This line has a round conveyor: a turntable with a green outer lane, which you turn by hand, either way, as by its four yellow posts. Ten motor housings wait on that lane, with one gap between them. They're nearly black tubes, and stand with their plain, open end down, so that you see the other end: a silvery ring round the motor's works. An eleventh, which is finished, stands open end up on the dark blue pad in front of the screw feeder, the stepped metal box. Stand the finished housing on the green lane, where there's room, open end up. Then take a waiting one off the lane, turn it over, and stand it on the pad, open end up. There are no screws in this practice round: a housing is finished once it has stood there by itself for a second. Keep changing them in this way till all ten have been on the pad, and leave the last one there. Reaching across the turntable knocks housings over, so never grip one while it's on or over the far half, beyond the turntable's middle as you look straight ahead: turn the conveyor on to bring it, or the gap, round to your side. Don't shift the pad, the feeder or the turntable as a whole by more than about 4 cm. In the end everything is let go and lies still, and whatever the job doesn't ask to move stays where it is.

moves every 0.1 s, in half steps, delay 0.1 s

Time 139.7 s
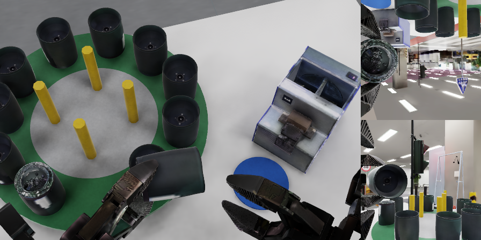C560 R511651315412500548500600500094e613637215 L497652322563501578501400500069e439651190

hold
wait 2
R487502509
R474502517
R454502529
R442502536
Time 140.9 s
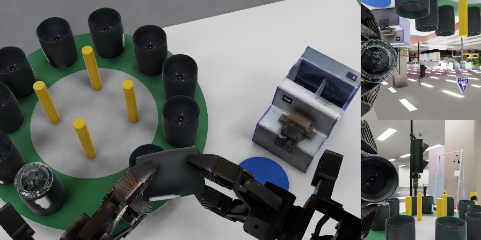C560 R498651322412500548500600499069e605644222 L497651322563500577501400500069e436650190

R498500502502500500477 L498502500498498500506
R500500502502500500478
R500502502500500500478 L496502496500500500518e480494498
L493502491500500500518e479492494
R504502502503498494490 L479502475500500502515
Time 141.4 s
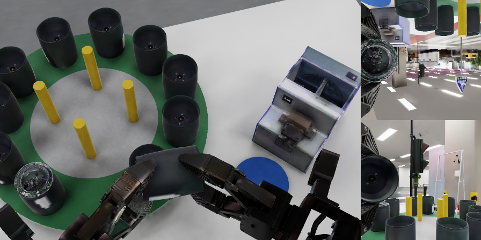C560 R498652322413501549500600499069e605644224 L496651321563500578501400499080e433649189

R508498503505496489490 L464504460500500502507
R521498508511494477490 L442510475500502516500
R533500514516494468490 L434514494501502526500
R538496518516494468490 L433508527502502532500
R534494516513494473490 L443510544502502532500
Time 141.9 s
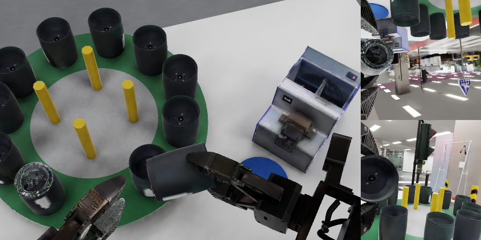C560 R504654325412516545522597508069e611641228 L484653317564509576515401499087e424644188

R530496516511494477490 L448504550505502529500
R531498514511494477490 L448508550503502527500
R533500514511494477490 L445510554503502529500
R534502516511496477490 L443510556503502529500
R534508516513496475490 L445512554503502529500
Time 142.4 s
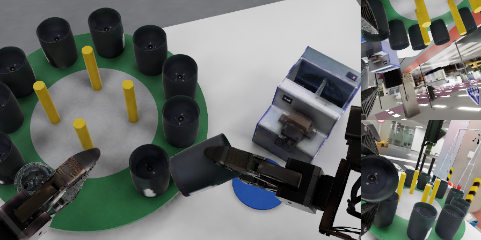C560 R513656328415531543541589517069e619635235 L472654330563521575538407495087e413641200

R535512514513494475490 L445514554503502530500
R535514514511494475490 L446514552503502529500
R538522518511494473490 L445514554503502530500
R540530521511494473490 L445518554502504532500
R534528518509496477490 L455514545503502527500
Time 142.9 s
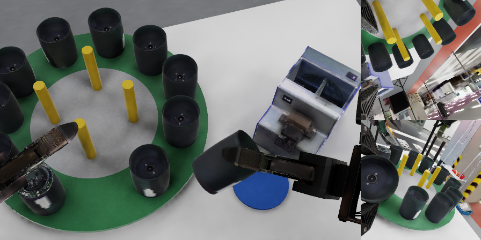C560 R522661332422546543560575529069e624629240 L459658343557536574560421491087e406636214

R532536516511496475490 L455514545505502529494
R537550514514494469490 L455520545504504535494
R525536509508494479490 L464510534503502525495
R521536508509494477490 L468510531503502527487
R529550513514494467490 L462524534502504536488
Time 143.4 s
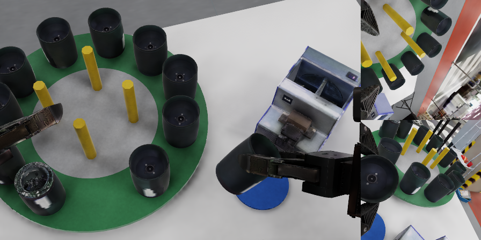C560 R530672335432558545574556538069e626626244 L449662352549546574577438487080e402631225

R529554511514492463490 L459520538503504541480
R521548506512492465490 L464516532503504541485
R509524505508494481490 L482512516501504524490
R504520502508494479490 L484510514503504525492
R509526505511494471490 L480516514503502530494
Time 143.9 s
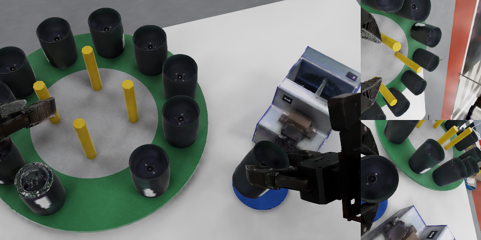C560 R536683338448570548584530546069e626625248 L442666359537557573592464483059e400627232

R502518502510494481490 L489508509501502524500
R500514502510494481490 L489504509503504525500
R502518500509496477490 L485508510503504529500
R496514500508494479490 L487508511503502527500
R494504501505496491490 L493504507502500514500
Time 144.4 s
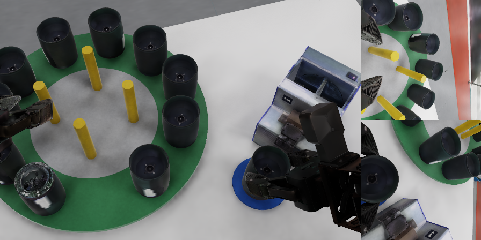C560 R538689338461576552585508552069e624626251 L438668361524563574597486480056e400626236

R496504502505498493490 L495504506501502512500
R500510502505498489490 L489504507502502518500
R496512498503496490490 L491502507504502521500
R496508500 L496502504501502512500
R500506502 L498502502499500506500
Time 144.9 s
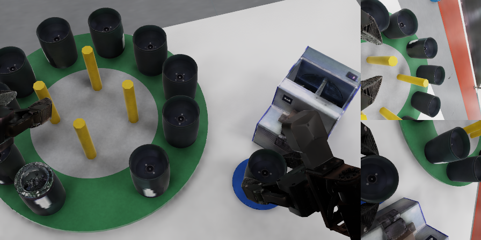C560 R538691338466577554584500554069e622628253 L437668362518565574597498478056e400625238

R500504502502500500505 L496500504
R500504500
R500504498500500500518
R498502498498500500518
R500500500500502500515
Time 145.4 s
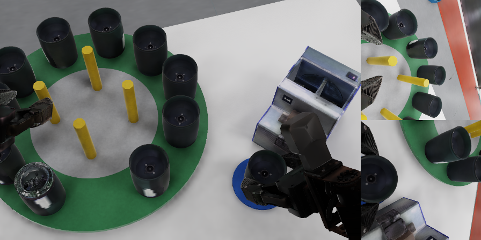C560 R538692338465577554584500554080e622628253 L437668362517565574597499478056e400624238

R500500500500502500507
hold
hold
hold
hold
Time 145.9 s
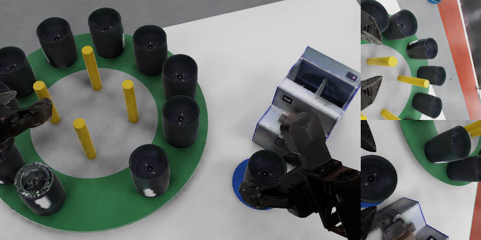C560 R538692338466577555585500553087e622628253 L437668363517565574598500478056e401625239

L505510511
L508520521
L516532536500502498487
L515540546500502500487
L514534538500500500473
L509524527500500500479
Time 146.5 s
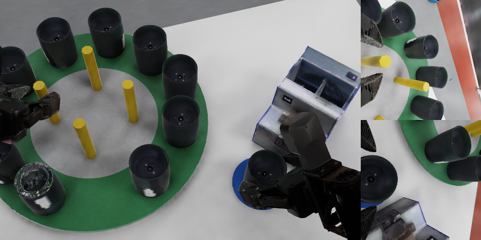C560 R538692338466577555585500553087e622628253 L439676371517564575598500478040e405626244

L504510515500500498470
L502502504500500498479
L500498500500498500486
L500498498500498500489
L498498496500490500489
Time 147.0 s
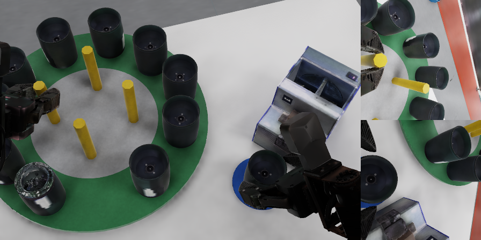C560 R538692338466577555585500553087e622628253 L440678373516565575598500479022e408628245

L497498492500484500489
L498496486500478500490
L498496480500472498490
L499498476502466498490
L501498474502462498490
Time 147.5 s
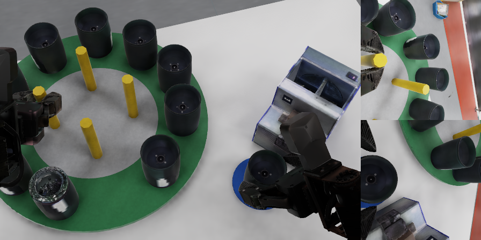C560 R538692338466577555585500553087e622628253 L439678369499565576600500501022e413634243

L503498472500460500490
L503498472500460500490
L505498474500460498490
L509498475502460498490
L509498477502464498490
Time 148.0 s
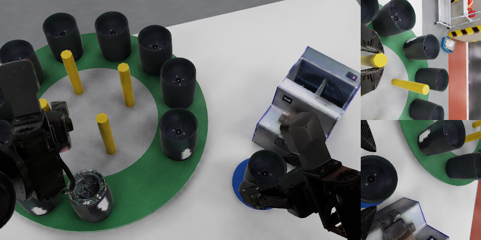C560 R538692338466577555585500553087e622628253 L440678362471564571593501537022e427644241

L508498479500468498490
L508498487500478498490
L503498492500484500490
L500498496500494500521
L498496498500498500521
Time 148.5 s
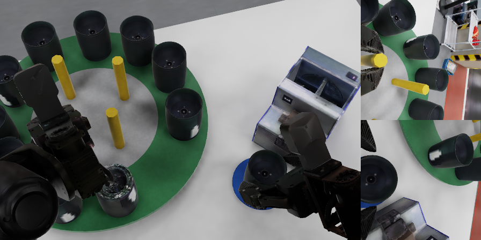C560 R538692338466577555585500553087e622628253 L442678358459565565585500553023e436648241

L503476492500500500518
L508458487500500500508e487494505
R500500500500500500487 L516440480502506498500e482494502
R500500500500500500487 L519434474502512500500
R500500500500500500489 L514450481502510500500
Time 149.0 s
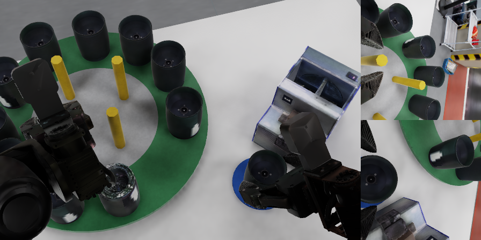C560 R538692338466577555585500553079e622628253 L445668354462565566587500550041e434647241

R500500500500500500467 L514474480498520502500
R500500500500500500471 L524488470496532502500
R500498500500500500478 L524488465496538502500
R500494500500500500478 L529494461496540502500
R500480500500496500478 L529498461496540502500
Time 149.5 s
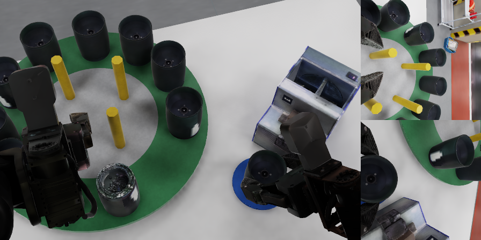C560 R538692338466577554585500553069e622627253 L452664346481567572597502524041e426645237

R498464502 L529502457496540502500
R495450506502488500490 L529506459496538502500
R492444503502478500490 L527508459496538502500
R477456503504484500490 L527512461496540502513
R464468502504494500490 L522512464496540502513
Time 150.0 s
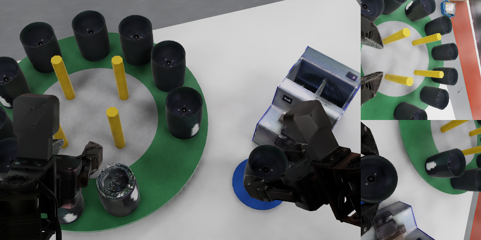C560 R536682338461577551579499562069e622625257 L461666336507570571599503487044e413639232

R443486489 L522514468496540502525
R436492493 L520512470496540504519
R430496492 L519514472496540504528e442444499
R432498492 L517514474496540502520e443440502
R436496493 L511514475496538504516
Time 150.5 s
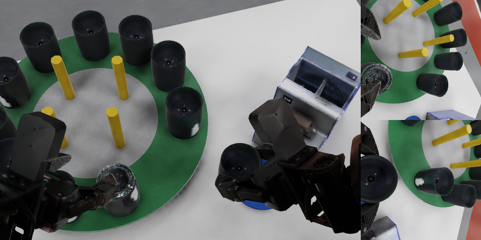C560 R521681335460577550578500563069e614632262 L467671328531573560588502452079e402630230

R446498494 L512512479496532504508
R458498495 L510508487496524502500
R466498496 L509504489498522500500
R472498499 L505504491498520502500
R476498497 L503504488498516502500
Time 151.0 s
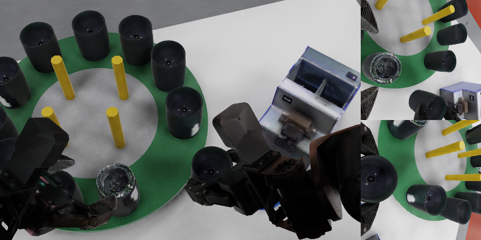C560 R511681334460577550578500563069e605637265 L470673324543575549574501433086e396622230

R480498498 L505502493498512500500
R482500498 L503502492498512500500
R486500500 L503502494498510500500
R488500501 L503502494498512502500
R486498500 L505502493498516502500
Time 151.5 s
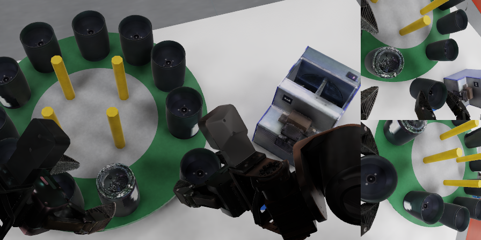C560 R507681333459577550578500563069e601638266 L472674322548576543566500425086e394619231

R488498499 L503500494500514500500
R492498499 L498500496500506500500
hold
hold
hold
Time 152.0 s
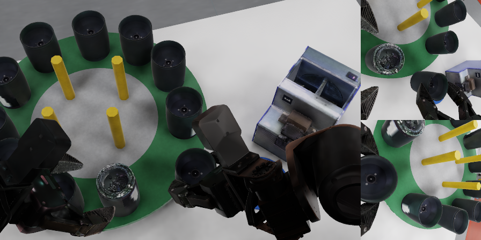C560 R506681333460577550578500563069e598639267 L472674322551576540562500422086e394617233

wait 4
R495500507500502500490 L507514507500504500500
R490500513500504500490 L513528512500506500500
R475500529 L524546521498506500500
R461500542 L531556526498508500500
R472498531 L524536517
R472506533 L515524510
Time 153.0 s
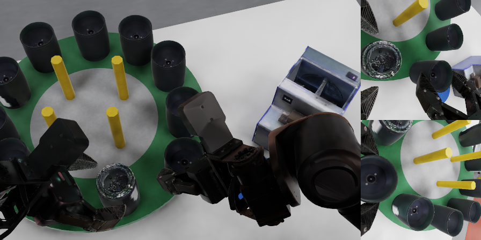C560 R500681340460576551579500561069e592639272 L477683326553577536557499418086e397621237

R463516544 L515520514
R465516538 L513518508
R477516528 L508508503
R490516513 L502500502502500500485
R496510504 L502500502502500500485
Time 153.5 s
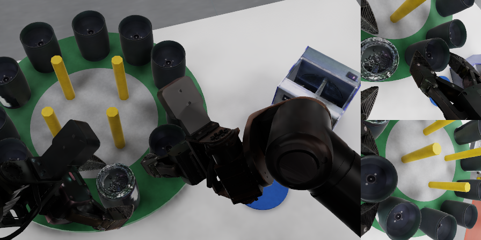C560 R493685347461577551579500561069e586639276 L479686327553577536557499418085e399622238

R500504500500500500514 L500500502502498500462
R500502500500502500511 L500502502500498500469
R502496498500502500513 L502496500500500500478
R505494494500500500507 L502492500500500500478
R516476480 L504470498497496494478
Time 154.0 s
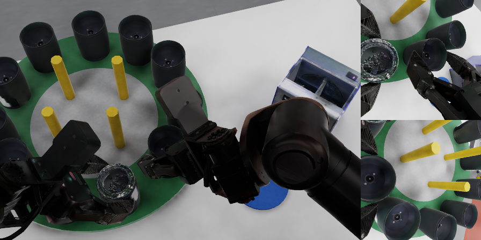C560 R493684347460576551579500561081e587639275 L478686327552577537558500418069e399623238

R526458465498500502500 L508448499494492485490
R531448461497502510500 L509438505495484475490
R533448459494504515500 L512444503491480469490
R528464463490508521500 L512462499488480468490
R520474468487508529500 L512472503488478468490
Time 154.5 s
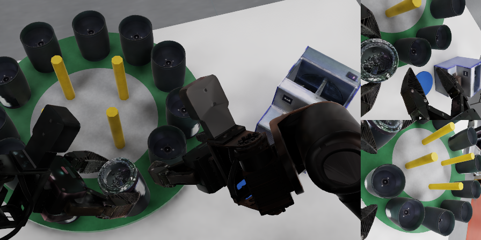C560 R499672338454574549580512559082e594640269 L482674326564568537565479427069e399624234

R518484468484508532500e555504446 L512478501488478466490
R519486472484510534500 L514478498488478466490
R519486472482510534511 L512478499488478466490
R520486470482510534511 L514478500488478466490e518532462
R517486472484510534510 L510480499488478466490e521534460
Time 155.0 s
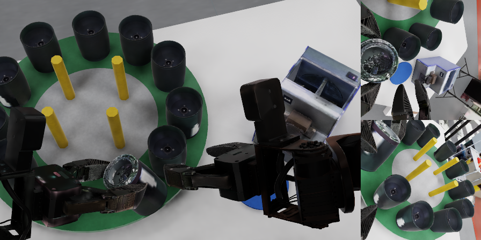C560 R502666331435563543575545549089e604641255 L487669325574552543566451443069e401630226

R518488470482510534506 L512478497488480466490
R517488472482510534500 L510480499486478466490
R517486476482510534500 L510480499486478466490
R517488476482510534500 L510480497488478466490
R515488478482510534500 L510480497488478466490
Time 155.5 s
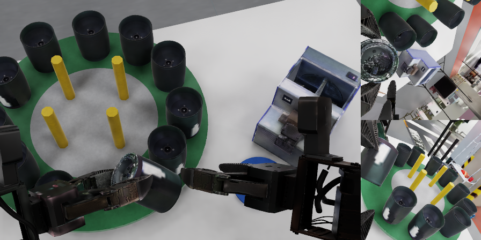C560 R505661325420545540559573534094e609642239 L490663324579534552556427462069e406637216

R515488476482510534500 L513480495486480466490
R515488478482510536500 L513480495486480466490
R516492480482510536500 L510478497486480466490
R516494482482510534500 L511480495486480466490
R514492483482510534500 L508480497488478466490
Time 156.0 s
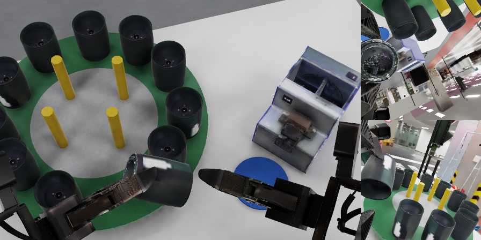C560 R507655320412523542533593518094e608643224 L494658323576517562536409480069e414643205

R514490483482510534500 L511480495486480466490
R514492483482510534500 L511480495486480466490
R514492483482510532500 L508478497488480466490
R512496485485508524500 L509482495488480468490
R512496485490506519500 L507484495487482470490
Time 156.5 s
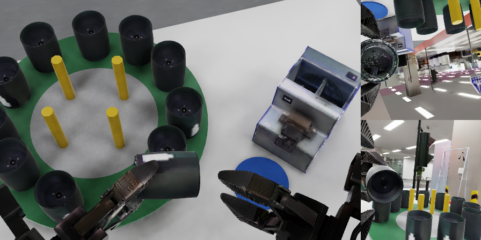C560 R510651316412504547506600503094e604643214 L496653322567504574510401496069e424647195

R509498491495504511500 L504488496490488479490
R505502494495502506500 L502494498495494489490
R502502496 L500496500
R502504498 L500496500
R502504498 L500496500
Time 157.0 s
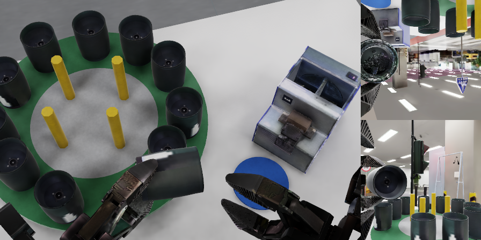C560 R511651315412500548500600500094e603642211 L497652322563501578501400500069e430648191

L500496500
hold
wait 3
R487502509
R474502517
R453502527
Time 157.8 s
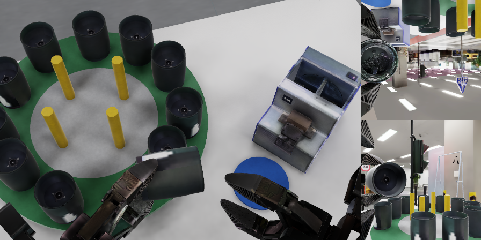C560 R509651316413500549500600500094e602644212 L497652322563500578500400500069e430648191

R440502535
R457498523
R470496517502498500478e499506528
R472500517500500498478e503504529
R477500509500498498460
